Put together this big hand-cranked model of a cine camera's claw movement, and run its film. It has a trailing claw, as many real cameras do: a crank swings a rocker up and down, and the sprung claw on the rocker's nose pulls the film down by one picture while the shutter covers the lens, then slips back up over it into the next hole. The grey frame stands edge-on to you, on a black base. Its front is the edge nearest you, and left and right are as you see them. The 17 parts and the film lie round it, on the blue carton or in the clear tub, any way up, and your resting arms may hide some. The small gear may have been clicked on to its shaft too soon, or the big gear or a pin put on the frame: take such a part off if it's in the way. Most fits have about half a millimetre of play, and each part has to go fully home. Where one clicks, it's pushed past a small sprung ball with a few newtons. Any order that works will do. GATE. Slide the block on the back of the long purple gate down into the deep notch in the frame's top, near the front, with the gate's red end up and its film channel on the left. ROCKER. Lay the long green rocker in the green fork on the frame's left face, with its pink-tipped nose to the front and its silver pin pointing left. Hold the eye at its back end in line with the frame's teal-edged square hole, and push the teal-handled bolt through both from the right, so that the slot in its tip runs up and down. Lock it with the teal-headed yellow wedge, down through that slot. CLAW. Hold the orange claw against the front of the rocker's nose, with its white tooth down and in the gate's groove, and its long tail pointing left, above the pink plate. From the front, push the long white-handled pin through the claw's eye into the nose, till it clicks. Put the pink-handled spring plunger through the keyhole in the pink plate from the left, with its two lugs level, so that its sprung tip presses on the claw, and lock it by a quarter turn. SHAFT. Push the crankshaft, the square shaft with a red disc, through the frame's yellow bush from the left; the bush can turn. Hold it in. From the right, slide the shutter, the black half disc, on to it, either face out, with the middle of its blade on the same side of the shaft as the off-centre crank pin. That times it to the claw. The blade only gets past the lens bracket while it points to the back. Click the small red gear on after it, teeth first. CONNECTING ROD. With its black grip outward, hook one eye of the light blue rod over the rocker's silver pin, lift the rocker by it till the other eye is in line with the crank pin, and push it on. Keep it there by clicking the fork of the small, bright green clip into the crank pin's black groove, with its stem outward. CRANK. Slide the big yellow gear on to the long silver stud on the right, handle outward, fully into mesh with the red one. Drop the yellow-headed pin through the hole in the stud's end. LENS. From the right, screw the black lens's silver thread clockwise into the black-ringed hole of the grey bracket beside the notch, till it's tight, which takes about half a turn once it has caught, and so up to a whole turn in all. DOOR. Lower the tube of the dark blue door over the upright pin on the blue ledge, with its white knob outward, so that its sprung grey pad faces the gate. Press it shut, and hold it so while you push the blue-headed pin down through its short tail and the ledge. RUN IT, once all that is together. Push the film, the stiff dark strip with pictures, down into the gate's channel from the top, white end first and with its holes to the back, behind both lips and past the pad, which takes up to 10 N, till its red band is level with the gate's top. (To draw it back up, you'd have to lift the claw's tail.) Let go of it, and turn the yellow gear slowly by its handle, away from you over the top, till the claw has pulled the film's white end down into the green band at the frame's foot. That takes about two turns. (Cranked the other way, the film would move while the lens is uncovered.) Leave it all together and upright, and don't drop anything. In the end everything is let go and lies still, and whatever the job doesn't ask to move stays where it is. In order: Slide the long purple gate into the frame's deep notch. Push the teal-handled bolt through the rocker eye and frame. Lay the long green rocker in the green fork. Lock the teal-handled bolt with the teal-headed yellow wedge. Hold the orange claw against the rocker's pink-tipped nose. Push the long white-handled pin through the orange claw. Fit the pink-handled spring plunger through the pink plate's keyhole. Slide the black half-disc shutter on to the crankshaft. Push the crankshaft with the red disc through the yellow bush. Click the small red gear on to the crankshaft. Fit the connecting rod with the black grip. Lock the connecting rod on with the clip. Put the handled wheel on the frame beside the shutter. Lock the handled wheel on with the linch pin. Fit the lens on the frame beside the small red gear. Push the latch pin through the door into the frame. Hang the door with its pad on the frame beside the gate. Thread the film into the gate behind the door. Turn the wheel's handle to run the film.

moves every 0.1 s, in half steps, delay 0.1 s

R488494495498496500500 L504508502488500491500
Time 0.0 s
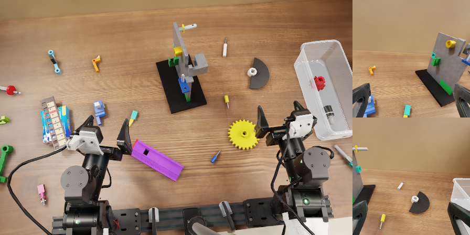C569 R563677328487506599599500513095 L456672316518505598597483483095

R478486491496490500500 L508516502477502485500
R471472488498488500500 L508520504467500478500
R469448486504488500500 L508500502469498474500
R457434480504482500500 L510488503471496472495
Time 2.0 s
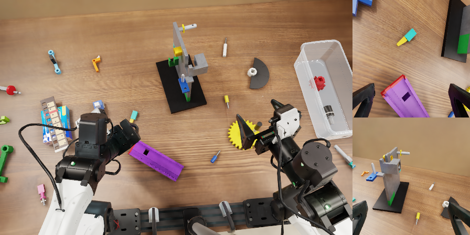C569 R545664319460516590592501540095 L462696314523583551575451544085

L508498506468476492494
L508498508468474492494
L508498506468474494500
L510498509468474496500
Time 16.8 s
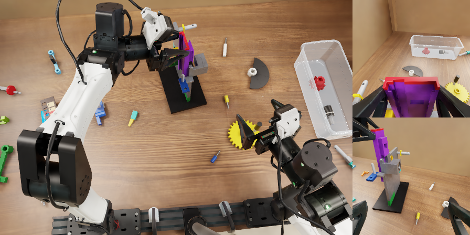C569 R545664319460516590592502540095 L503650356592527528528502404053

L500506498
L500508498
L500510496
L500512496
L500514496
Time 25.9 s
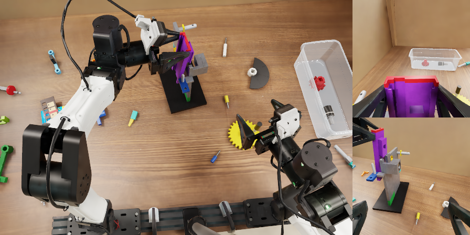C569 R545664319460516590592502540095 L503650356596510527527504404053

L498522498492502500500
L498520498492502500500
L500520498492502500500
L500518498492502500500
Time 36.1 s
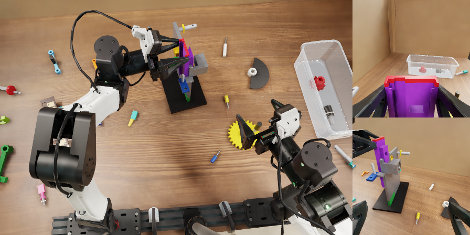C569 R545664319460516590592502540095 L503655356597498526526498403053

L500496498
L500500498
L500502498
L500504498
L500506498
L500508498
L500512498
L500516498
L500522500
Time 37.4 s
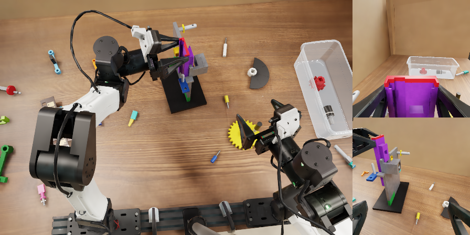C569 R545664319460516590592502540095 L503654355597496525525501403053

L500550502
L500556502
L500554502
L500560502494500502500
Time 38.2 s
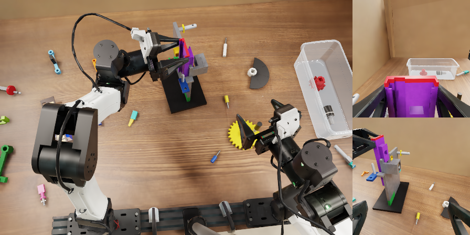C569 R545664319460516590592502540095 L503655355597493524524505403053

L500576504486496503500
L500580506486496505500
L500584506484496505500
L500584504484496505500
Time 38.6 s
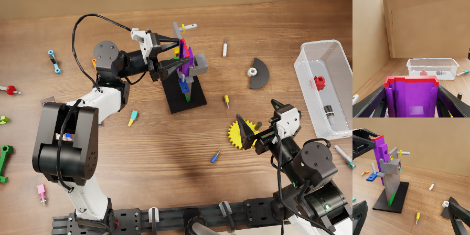C569 R545664319460516590592502540095 L503655355597493523524506403053

L500584504484496505500
L500500500500500500500
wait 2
L500504502
L494502506492496504500
L489502511484492505500
L494502506490494505500
L500504498500498504500
L496504498
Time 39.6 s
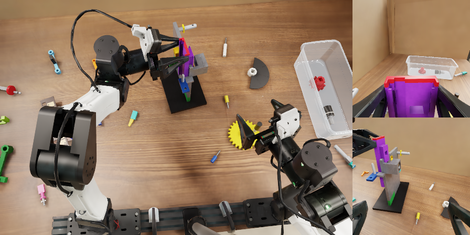C569 R545664319460516590592502540095 L503655356597497526525498403053

L490504501
L490504501
L492506500
L494506500
L494506502502498500500
L498506500
L502508498
L502510498
L500510500
L500510498
L500512498
L494512498
L490514499
L490516499
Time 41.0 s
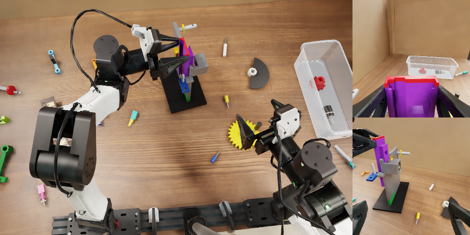C569 R545664319460516590592502540095 L503654356597497525525499403053

L490516501
L496518498
L502518498500500502500
L502518498
L498518500
L498518500
L498518500
L498518500
L498518500
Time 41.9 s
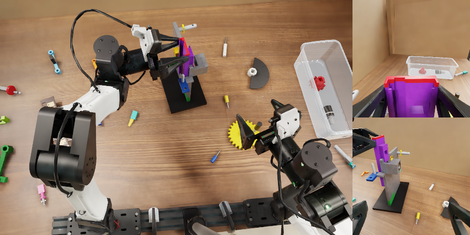C569 R545664319460516590592502540095 L503654355597497525525500403053

L498518500
L498518500
L498516500
L498516502
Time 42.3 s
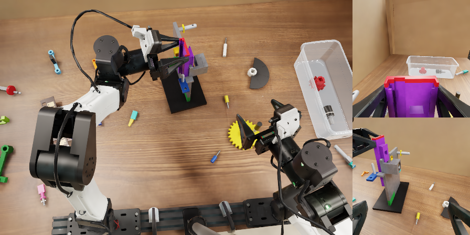C569 R545664319460516590592502540095 L503655355597497525525501403053

L498514502
L498512502
L500508502
L500508500
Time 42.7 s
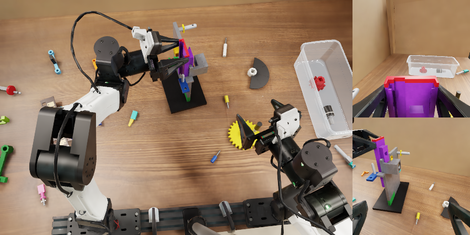C569 R545664319460516590592502540095 L503656355597497526526501403053

L500504500
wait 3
L496502502
L492506504
L494506504
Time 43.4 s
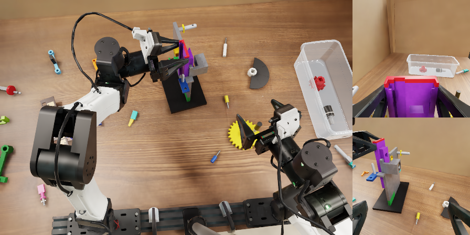C569 R545664319460516590592502540095 L503657355597498525525500403053

L494504502
L494502502
L494504504
L494506504
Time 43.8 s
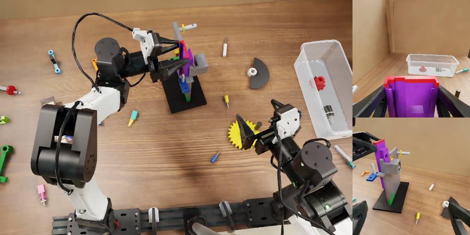C569 R545664319460516590592502540095 L503657355597497525525501403053

L494510504
L494512504
L494516504
L494522504
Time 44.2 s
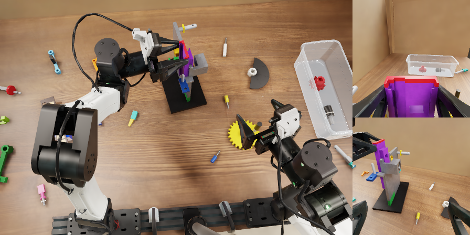C569 R545664319460516590592502540095 L503657355597497525525501403053

L494528504
L494532504
L494532504
L494536504494496502500
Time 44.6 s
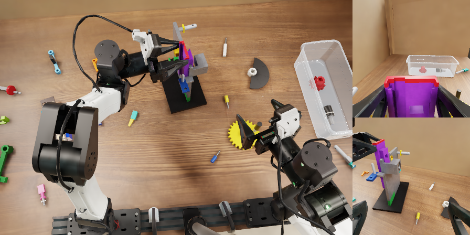C569 R545664319460516590592502540095 L503658355597496524524503403053

L494542506494496502500
L494542506494498502500
L500500500500500500500
hold
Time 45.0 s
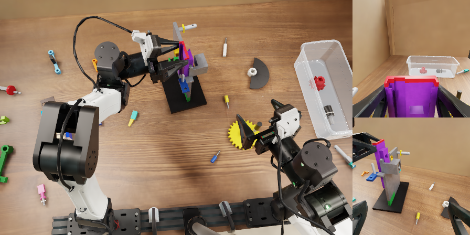C569 R545664319460516590592502540095 L503658355597495524525503403053

hold
hold
L498504502496498502500
L498506504492498504500
L498504502494498504500
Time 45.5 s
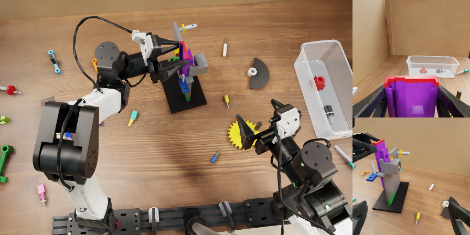C569 R545664319460516590592502540095 L503660356597497525525499403053

L498494500
L498490500
L498492500
L498494500
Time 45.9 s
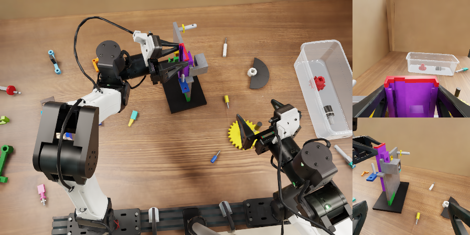C569 R545664319460516590592502540095 L503660355597498525525499403053

L498496500
L498502500
L498506500
L498512500
L498518500
L498516500
L498514500
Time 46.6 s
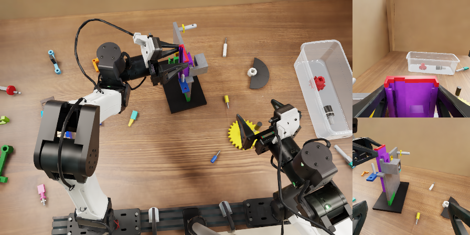C569 R545664319460516590592502540095 L503662355597498526526499403053

L498514500
L498512500
L498514500
L498514500
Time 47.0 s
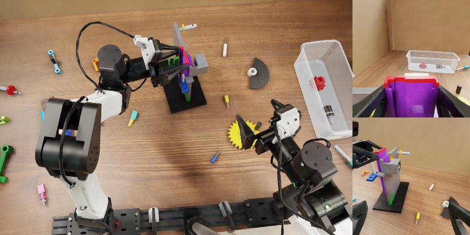C569 R545664319460516590592502540095 L503664355597498526526500403053

L498514500
L498512500
L498506500
L498506500
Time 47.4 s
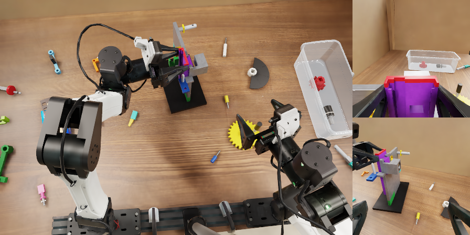C569 R545664319460516590592502540095 L503665355597497525525500403053

L498506500
L498506500
L498506500
L498506502
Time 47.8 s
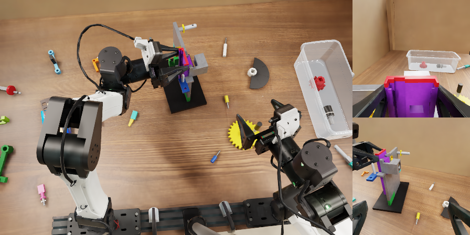C569 R545664319460516590592502540095 L503665355597497525525501403053

L500506500
L500506500
L500506500
L500506500
L500506502
L500504500
L500504500
L498504502
L500504500
R522502501494512508500 L500502500
R544504500485524515500 L500498500500500500500
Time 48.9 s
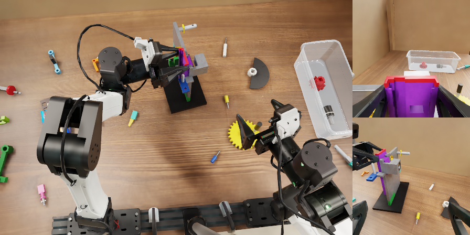C569 R545664319461518590592502540095 L503665355597497525525501403053

R560500497481534523494 L500498500500500500514
R566482495484538529494 L500498500500500500511
R566474495486540531494 L500494500502500500505
R566476495486540531500 L504494498
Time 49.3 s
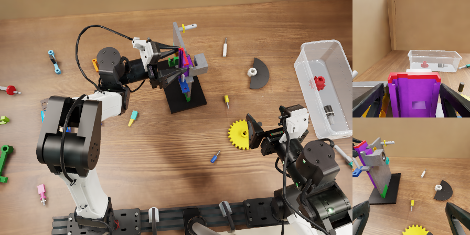C569 R554668319475528593596515521088 L502666356596497526526501404064

R564480495486538531495 L504494498
R562484495484536531500 L504494498
R556488495482532531495 L504494500
R548490495482528531500 L504492498
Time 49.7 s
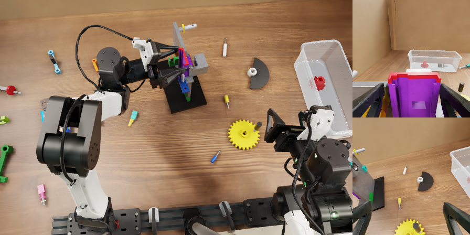C569 R567668318495536593595529494082 L502666356596497526526501404064

R542490496482526531500 L502492500
R540490496482526531500 L502494500
R542492496482526531494 L490494495
R544490496484526529494 L476494493
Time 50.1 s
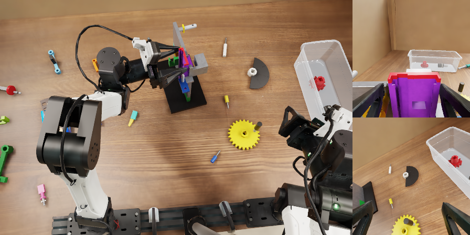C569 R577669317507548587586541470078 L502666356596497526526501404064

R544490498484526529494 L463496488
R544490498485526527500 L451498481
R546490498485528527495 L444492467498488500500
R548490499485528525500 L442482453500474502500
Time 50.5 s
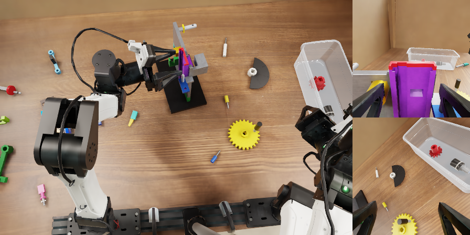C569 R586670316514561578572548450071 L496669353596499528528496404064

R550490499485530525495 L443466443506462504500
R552490499485532523500 L442458451512452507500
R554492497485532523495 L438466457514446509500
R558492497483534523500 L436470463512444509500
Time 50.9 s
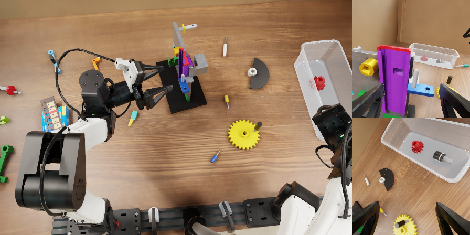C569 R595670316518572567555550433065 L490667340590504543543490410064

R560494493483536523495 L434472465512442509500
R561498491483536523500 L432470464511440511500
R557508485487538523500 L434472463509440511500
R553516481491538524500 L434470461511442511500
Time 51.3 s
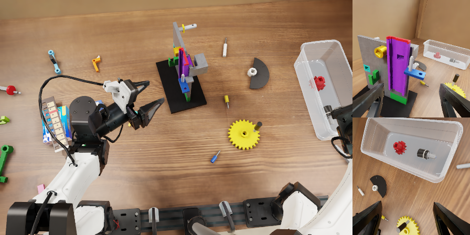C569 R604672315517581555533548419061 L483666330576510564565490425064

R545524474495538526494 L432470460511442511500
R542528472497538528494 L430470460509442511500
R537532474498536530494 L432468458509442511500
R531536474500536532500 L430468458509442511500
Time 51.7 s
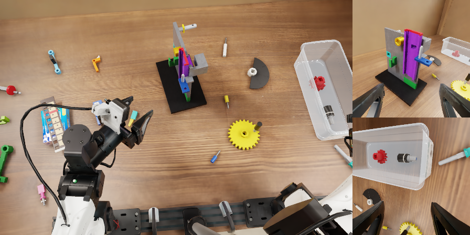C569 R612679310515587546507546411054 L475664319556516581582492444064

R529540475502536534495 L428466460509440511500
R527546475502536534500 L424462460509438511500
R525550475502534536495 L437450481516450507500
R525552473502534536500 L446434499522462501500
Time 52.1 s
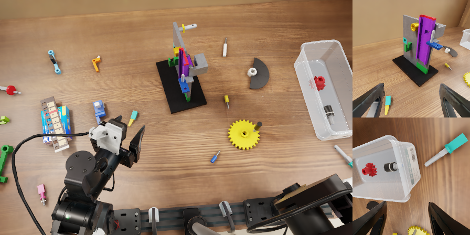C569 R619685305509590543480544412048 L470668311537523590593498462064

R525554475502534536500 L458440508518474497500
R527552475500536534500 L474448505514484497500
R527550475500536534500 L482448501514490495500
R529548475500536534500 L486448499514492495500
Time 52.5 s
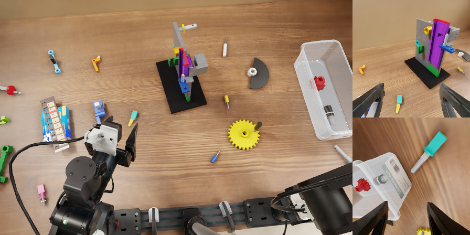C569 R624695300499592540456535417046 L466665312529521593595500470064

R533546476502538532500 L490460499512494497500
R539540478503538528500 L494474500508496496500
R535518490503526516500 L498484500
R532514492503524514500 L500490500
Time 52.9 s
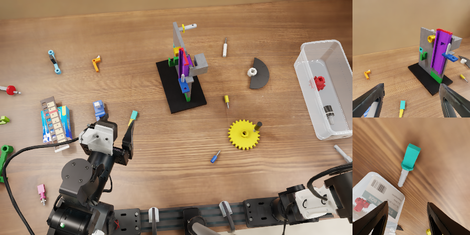C569 R627704295489592538436523427046 L465661312527517595596500473064

R532514492503524514500 L500494500
R533520488503524516500
R526512493503518510500
R524506495504514508500
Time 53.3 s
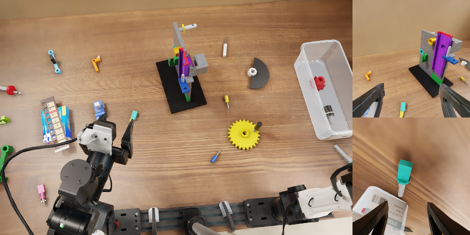C569 R631707293485591539426516434046 L465660312526516595596499474064

R524504497504514506500
R524508495502514508500
R520508495502514508500
R520506495502512506500
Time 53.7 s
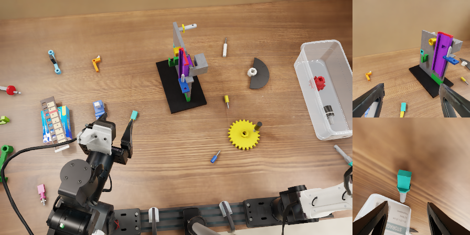C569 R633709292483590540422513439046 L464660312526515595596499474064

R518506495502512506500
R518506495504512506500
R516504499504510504500
R514500501504506502500
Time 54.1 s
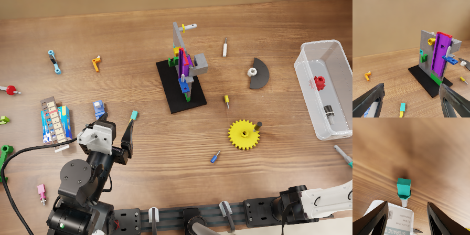C569 R634711291482590540419509443046 L465660312527515595596499473064

R512496503
R512494503
R510494503
R512496503
